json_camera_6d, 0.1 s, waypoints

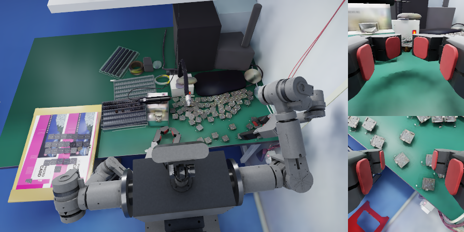R 459 82 1294, -28 19 94, 71 -62 34, 106. L -21 78 1360, 26 -81 53, 97 24 -10, 3. Camera 1284, -2 -50 -87
{"right": {"position": [0.459, 0.082, 1.294], "rotation": [-0.645, -0.763, -0.036, 0.710, -0.616, 0.341], "gripper": 0.106}, "left": {"position": [-0.021, 0.078, 1.360], "rotation": [0.045, -0.540, -0.841, 0.965, 0.241, -0.103], "gripper": 0.003}}

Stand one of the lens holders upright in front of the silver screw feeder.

{"right": {"position": [0.460, 0.082, 1.294], "rotation": [-0.645, -0.763, -0.037, 0.711, -0.617, 0.338], "gripper": 0.106}, "left": {"position": [-0.021, 0.080, 1.360], "rotation": [0.048, -0.539, -0.841, 0.965, 0.242, -0.100], "gripper": 0.000}}
